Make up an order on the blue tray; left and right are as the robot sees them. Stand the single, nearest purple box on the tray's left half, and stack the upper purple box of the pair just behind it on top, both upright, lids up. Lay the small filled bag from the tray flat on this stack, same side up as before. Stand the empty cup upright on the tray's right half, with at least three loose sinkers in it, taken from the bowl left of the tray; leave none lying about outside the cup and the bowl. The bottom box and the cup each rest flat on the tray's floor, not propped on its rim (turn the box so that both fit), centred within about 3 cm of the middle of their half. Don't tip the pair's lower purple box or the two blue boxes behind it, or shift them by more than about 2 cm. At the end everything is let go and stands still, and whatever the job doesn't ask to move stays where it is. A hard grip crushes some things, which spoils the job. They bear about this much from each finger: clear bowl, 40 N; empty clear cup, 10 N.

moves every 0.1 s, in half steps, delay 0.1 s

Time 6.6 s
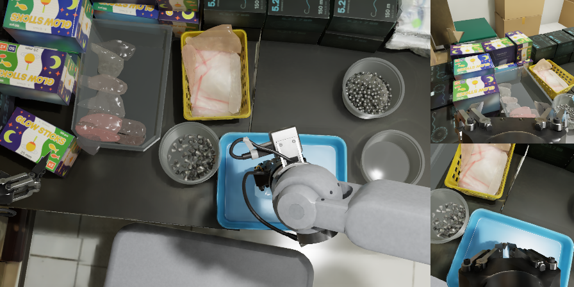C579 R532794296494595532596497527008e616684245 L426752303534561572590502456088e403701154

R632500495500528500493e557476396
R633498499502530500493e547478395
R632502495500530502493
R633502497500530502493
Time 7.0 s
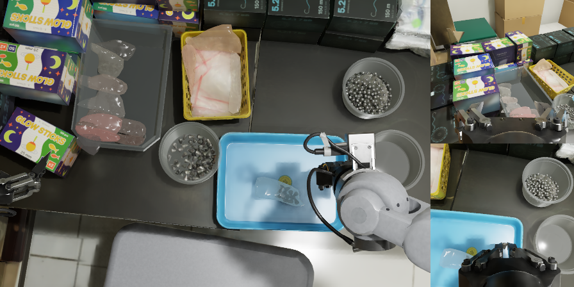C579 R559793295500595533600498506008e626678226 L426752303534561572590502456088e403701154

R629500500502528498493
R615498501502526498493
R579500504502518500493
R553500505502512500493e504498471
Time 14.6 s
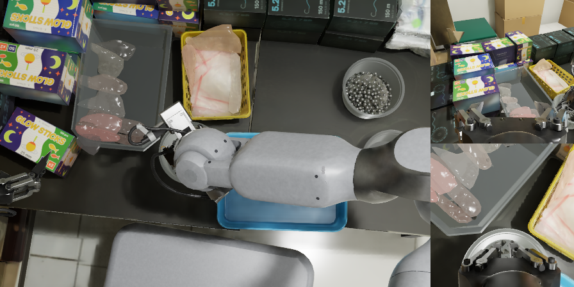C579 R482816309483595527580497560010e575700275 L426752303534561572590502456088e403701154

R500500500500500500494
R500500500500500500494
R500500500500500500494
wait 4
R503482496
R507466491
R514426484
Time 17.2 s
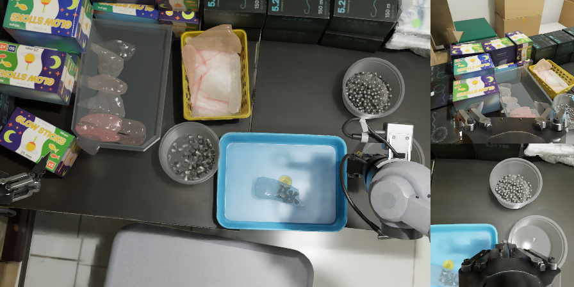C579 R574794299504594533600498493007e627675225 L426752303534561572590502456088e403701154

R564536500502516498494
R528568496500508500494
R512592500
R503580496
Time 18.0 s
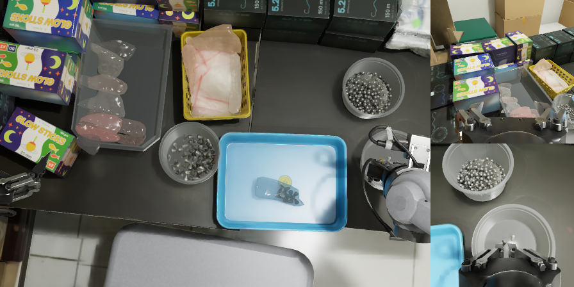C579 R581814299507594533599498486007e626683224 L426752303534561572590502456088e403701154

R504498501
hold
hold
hold
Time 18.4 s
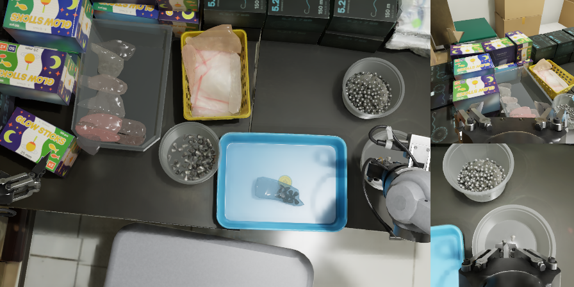C579 R582813299507594533599498486007e626683224 L426752303534561572590502456088e403701154

hold
R500500500500500500514
R500500500500500500509
R500500500500500500506
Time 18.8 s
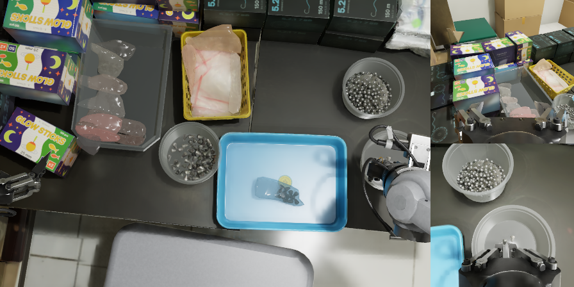C579 R582813299507594533599498486011e626683224 L426752303534561572590502456088e403701154

hold
hold
hold
R500484500
R500466500
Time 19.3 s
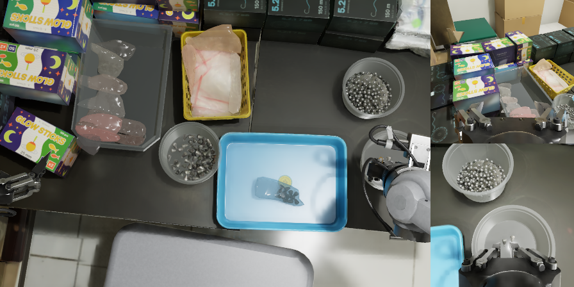C579 R583813299507594532599497486015e627681223 L426752303534561572590502456088e403701154

R495430505
R489406505
R465420509
R442444507498500502500
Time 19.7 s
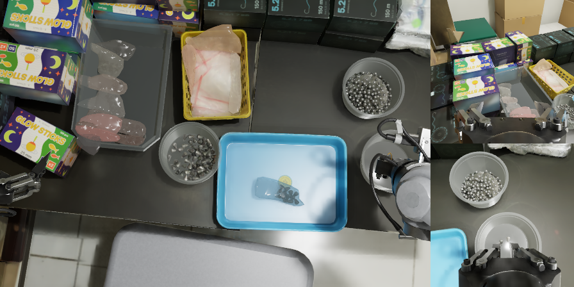C579 R582800299508594532599496485015e628678220 L426752303534561572590502456088e403701154

R400472505494500503500e483536540
R371484513496500502500e470560564
R347496504493500505500
R351494505493502505500
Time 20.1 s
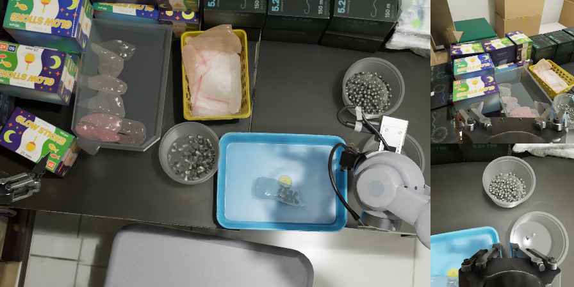C579 R563794300509596528599496484015e624684229 L426752303534561572590502456088e403701154

R350492509495502505500
R356494506494502503500e420572585
R356496506492502503500e410568582
R355498504492502503500
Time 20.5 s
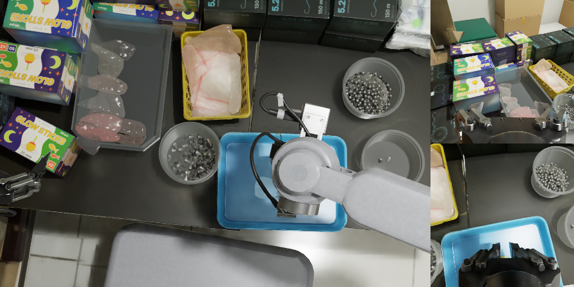C579 R529793300507597522598497482015e606699250 L426752303534561572590502456088e403701154

R358496510494502503500
R360498508492504503500
R366498507492504501500
R368498509494504501500e384502569
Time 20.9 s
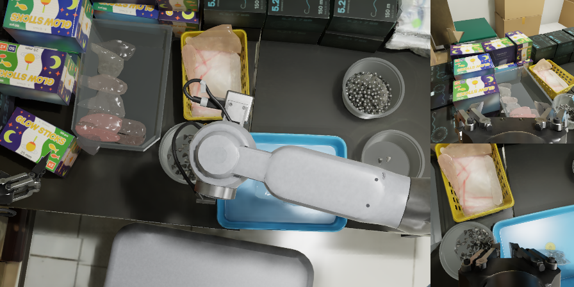C579 R500792302506598517598497480015e585706264 L426752303534561572590502456088e403701154

R400514509494504503500e410488554
R436528516
R476562517
R488586514e468514502
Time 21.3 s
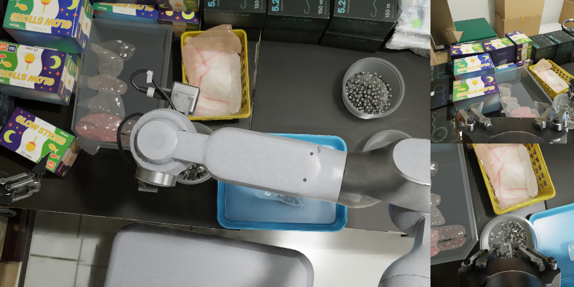C579 R483797304504599515598499479015e569708272 L426752303534561572590502456088e403701154

R505576507e480506503
R503550508
R497524504
R498510498
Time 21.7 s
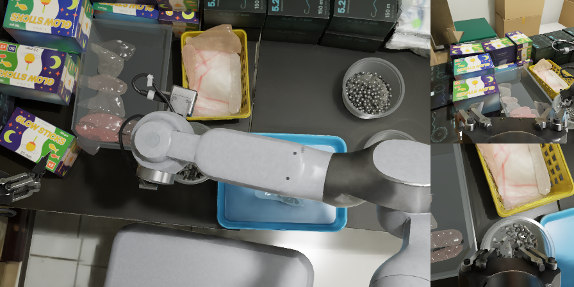C579 R484809305505599514598498478015e566709272 L426752303534561572590502456088e403701154

hold
R496500501
R496500501
hold
hold
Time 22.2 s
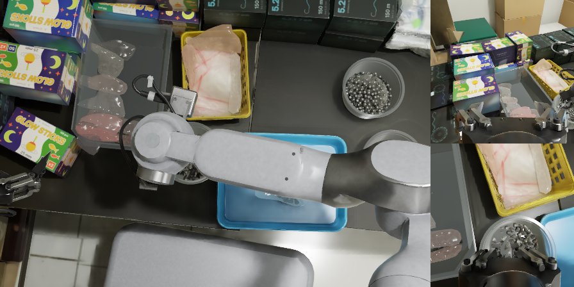C579 R484809305505599514598498478015e566710272 L426752303534561572590502456088e403701154

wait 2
R501512504
R501522510
R505526507
R504524503
R502522500
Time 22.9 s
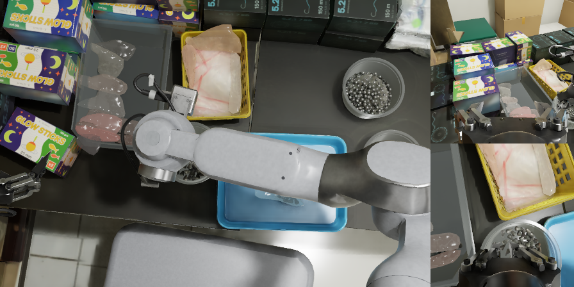C579 R484814307505599515598498478015e565711271 L426752303534561572590502456088e403701154

R500522500
R502514500
R502504500e497494504
Re499494506
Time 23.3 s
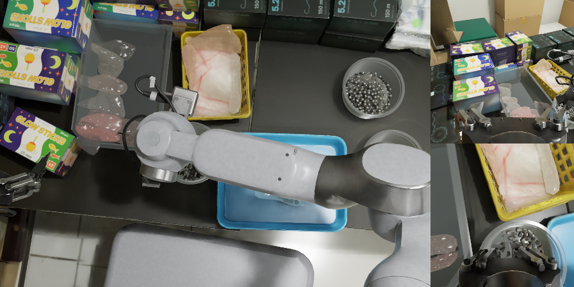C579 R484816307505599514598498478015e564712271 L426752303534561572590502456088e403701154

hold
hold
hold
R500500500500500500485
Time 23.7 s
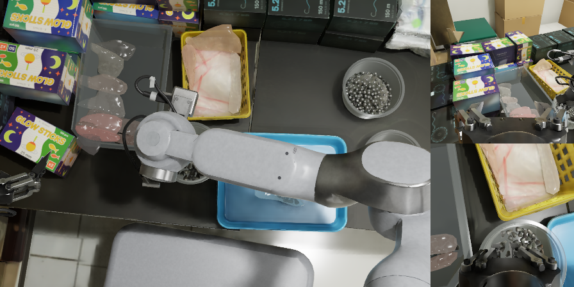C579 R484816307505599514598498479015e564711271 L426752303534561572590502456088e403701154

R500500500500500500485
R500500500500500500492
R500500500500500500492
R500500500500500500492
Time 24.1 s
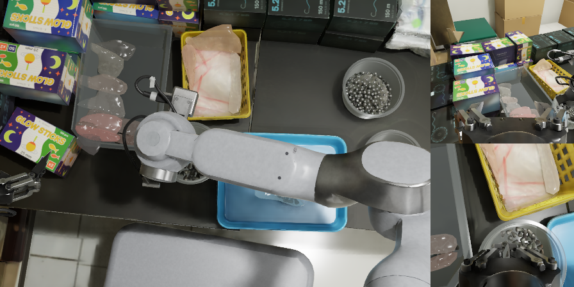C579 R484816307505599514598498479009e564711272 L426752303534561572590502456088e403701154

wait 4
R500484498
R499468494
R496430488
R496400486
R505402489
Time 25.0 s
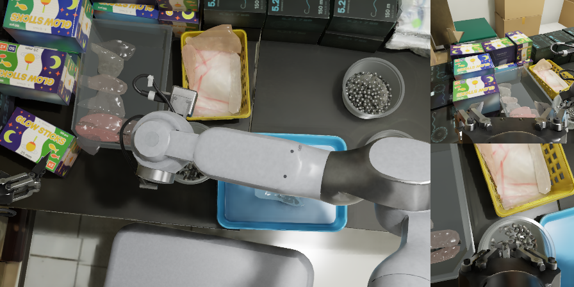C579 R484804305506599514598497478009e568707273 L426752303534561572590502456088e403701154

R521422487
R563456488504500499492e563452502
R588476491e582448492
R622492488506500497492
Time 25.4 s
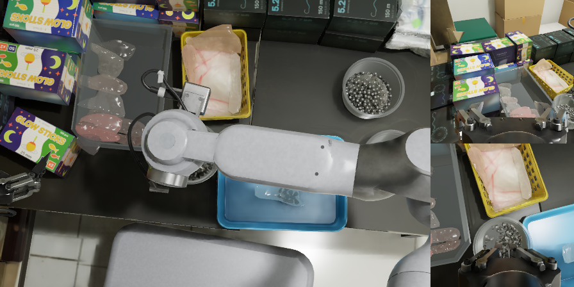C579 R496793304506599516597498478009e580699272 L426752303534561572590502456088e403701154

R629498487508498497492
R635500483506498497492
R633498483506498499492
R635498487506500499492
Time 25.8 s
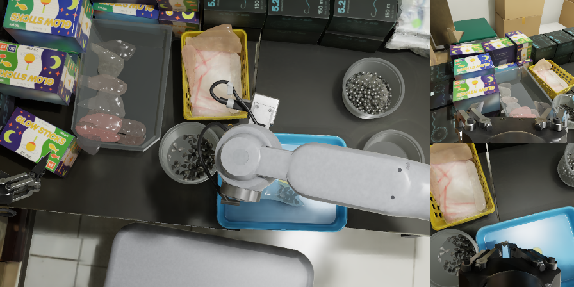C579 R524794302507597522598498478009e601690261 L426752303534561572590502456088e403701154

R635500485506500497492
R635500487508500497492
R635500483506500497492
R637500484506500497492e566470383
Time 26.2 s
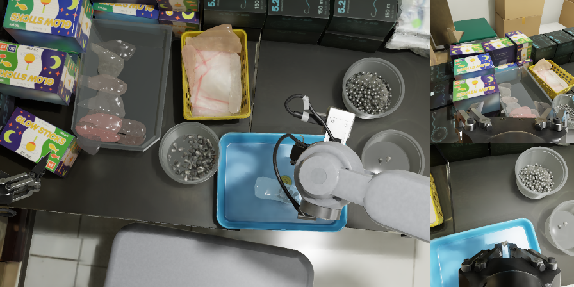C579 R553794300509596526597497478009e619682241 L426752303534561572590502456088e403701154

R636498489506500499492e555474378
R627504484506502499492
R622504488506502497492
R589524489
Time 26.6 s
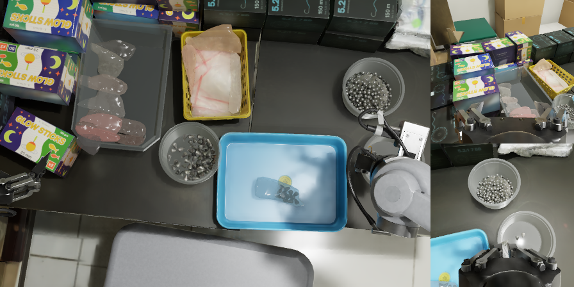C579 R578794298509595531598498479009e628676223 L426752303534561572590502456088e403701154

R563542492502502498492
R530572494
R517594492
R503578494e486548516
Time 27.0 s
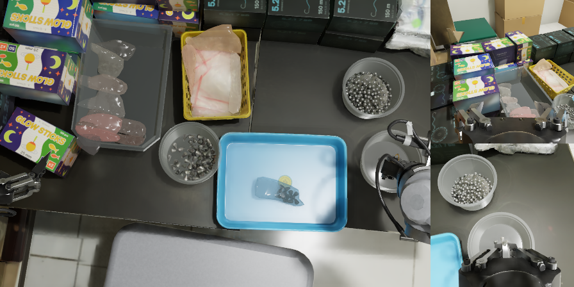C579 R586807298509594533598498478009e628677219 L426752303534561572590502456088e403701154

R507552493e490536501
R504524498
R500506500
hold
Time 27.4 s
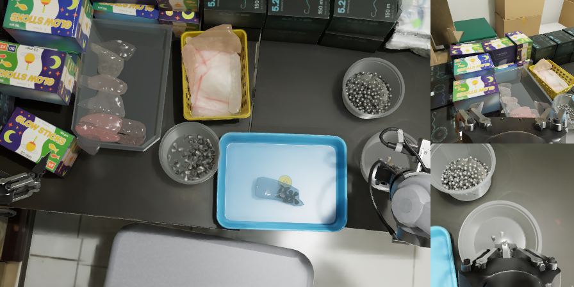C579 R586814297510594532597497478009e627683221 L426752303534561572590502456088e402702154

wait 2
L509500505502504500500e497504504
L534498516504512498500e486518520
L569494532509524495500e471534544
L600490544513536492500e458548566
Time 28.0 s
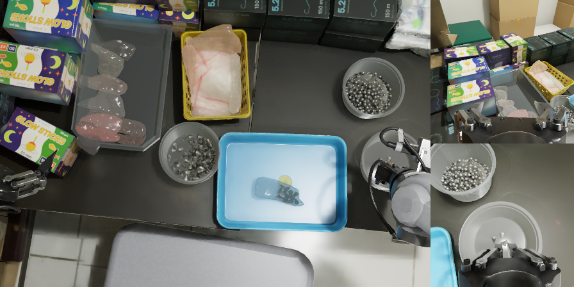C579 R586814297510594532597497478009e627683221 L433751306541558571586502448088e399705160

L622490543515548494500e447556589
L636488539518556498500e442556612
L637494527518562502500e438548629
L629502514517568510500e436536645
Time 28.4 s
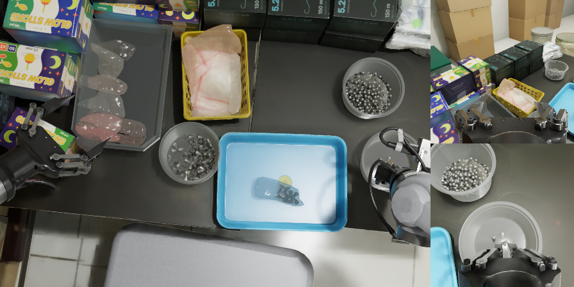C579 R586814297510594532597497478009e627683221 L462748312568549555559508420088e388714180

L605518503517570520500e437518655
L572530495516570528500e439498655
L531546492513566537500e445476650
L488556498512560543500e449456638
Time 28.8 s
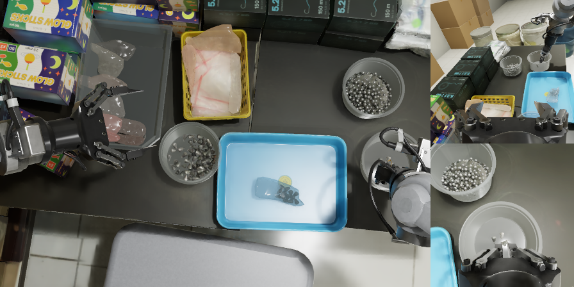C579 R586814297510594532597497478009e627683221 L479755309577560522509525403088e376714209

L446560505510552547500e455442621
L411556515506544550500e461432602
L390546522504534548500e466428583
L381532527504524544500e473432560
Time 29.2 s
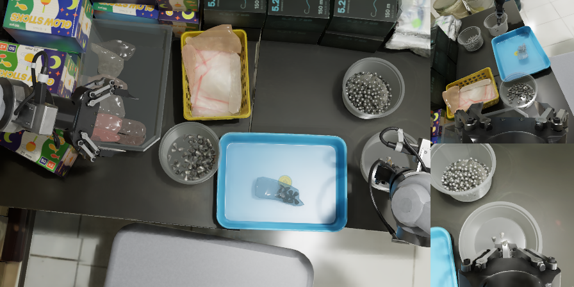C579 R586814297510594532597497478008e627683221 L464767310556583502467525409088e368703230

L388520522501518538500e479442543
L410510520500512528500e486454530
L445504513500506518500e492472515
L477502507501502508500e497490504
